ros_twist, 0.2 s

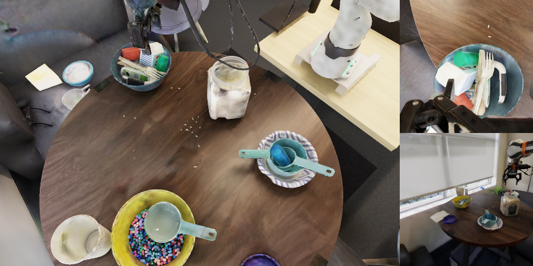R 642 -252 163, -1 0 -100, 81 59 -1, 88. Camera 886 207 626, -30 -35 -89, -74 67 -1

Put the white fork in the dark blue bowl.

finished: true
